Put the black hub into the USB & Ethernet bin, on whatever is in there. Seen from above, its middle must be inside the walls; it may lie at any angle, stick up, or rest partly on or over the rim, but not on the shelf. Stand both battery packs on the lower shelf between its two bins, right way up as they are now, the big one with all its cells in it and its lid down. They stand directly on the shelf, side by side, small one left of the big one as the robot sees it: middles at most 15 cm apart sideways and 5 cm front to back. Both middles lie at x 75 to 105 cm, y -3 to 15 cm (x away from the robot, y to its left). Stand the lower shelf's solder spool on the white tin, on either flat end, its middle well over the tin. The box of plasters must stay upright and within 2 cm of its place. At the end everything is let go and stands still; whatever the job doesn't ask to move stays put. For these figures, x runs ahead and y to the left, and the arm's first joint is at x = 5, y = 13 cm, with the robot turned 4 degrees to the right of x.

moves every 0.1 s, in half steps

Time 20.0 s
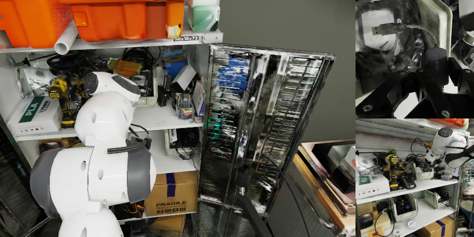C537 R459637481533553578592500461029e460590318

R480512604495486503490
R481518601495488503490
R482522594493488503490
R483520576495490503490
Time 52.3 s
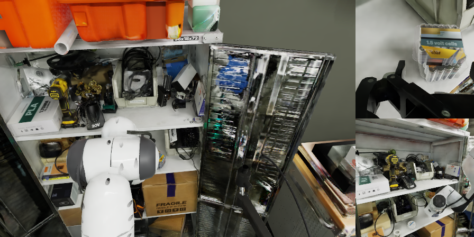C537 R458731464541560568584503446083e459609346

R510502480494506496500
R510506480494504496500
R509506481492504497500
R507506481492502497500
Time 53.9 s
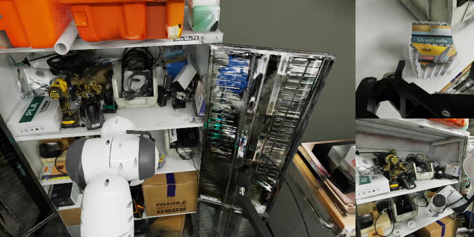C537 R461731461545561565583500444083e459609345

R527526549
R526530556
R520532552
R517532550
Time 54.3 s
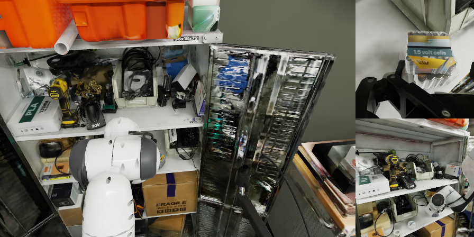C537 R464732466547561565582499442083e459611347

R514528544
R511526541
R510524540
R507524534
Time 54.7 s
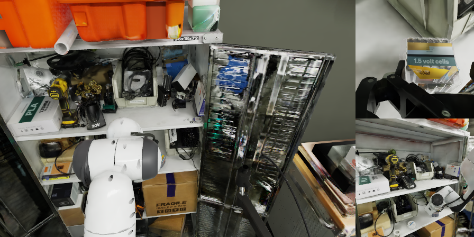C537 R467733469547560564581498442083e460613349

R507524534
R507526534498498505500
R506524532498498505500
R503524530499498507500
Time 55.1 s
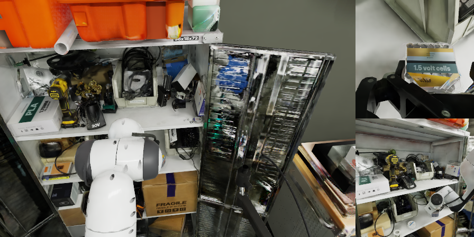C537 R468734471548560564581498441083e460615351

R500522524499498507500
R497522521499496507500
R496522520498496505500
R496520520498496505500
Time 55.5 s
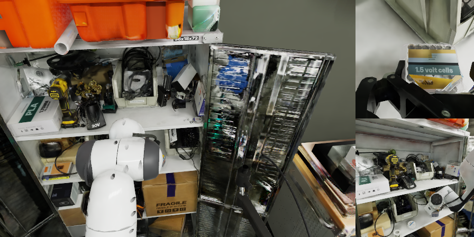C537 R468735472547560564581499442083e460616351

R499518516498498505500
R500514513
R499508507
R499502503
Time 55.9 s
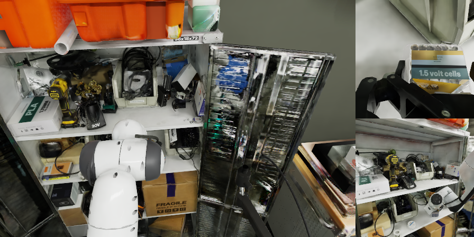C537 R468737474546562564582500442083e461618353

hold
R496496497
R498496496
R498496496
R498496496
R498496496
R498496496
R498496496
R500496496
R501496497
R503496496
R503496496
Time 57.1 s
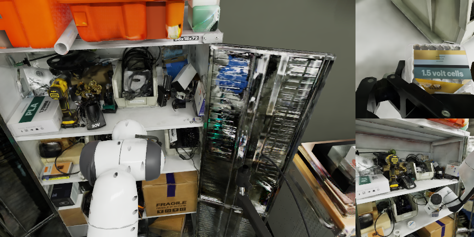C537 R468737474545562564582500442083e461618353

R503496496502500499460
R502498495502500499460
R502498495500500500460
R502498495500500500460
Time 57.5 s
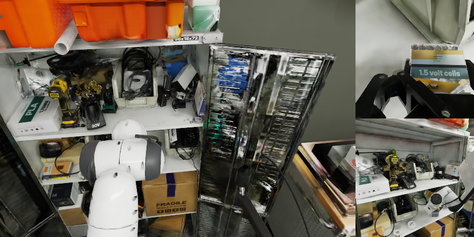C537 R468737474545562564582500442066e461618353

R501500497500500500460
R501500497502500499460
R502500499502500499460
hold
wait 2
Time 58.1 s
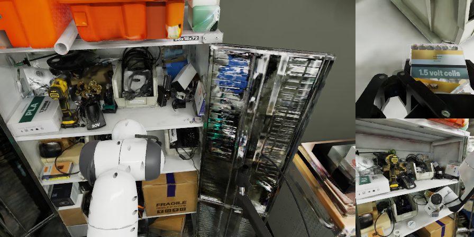C537 R468737474545562564582500442066e461618353

hold
R500496500
R498492501500498500490
R495482498
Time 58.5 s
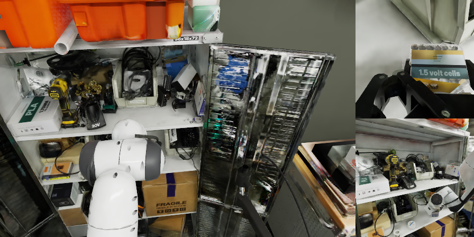C537 R468737473545562564582500443066e461617353

R490472498500494500490
R488468499500494500490
R487466500500492500490
R486472502500492500490
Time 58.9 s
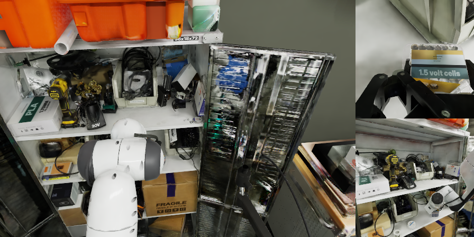C537 R467734472545561565582500443066e461616351

R488480503500494500490
R489486505
R490488507
R490490507
R491488509
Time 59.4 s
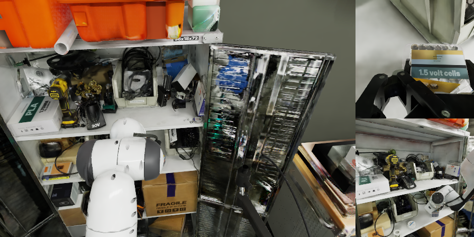C537 R467733472544561565583500444066e461615351

R493490508
R494492507
R498496505
hold
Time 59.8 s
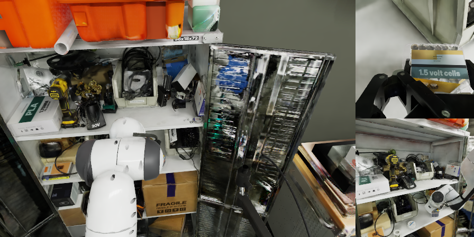C537 R466732473543561566584500445066e461614350

hold
hold
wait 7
R492504502500496500490
R482504500500494500490
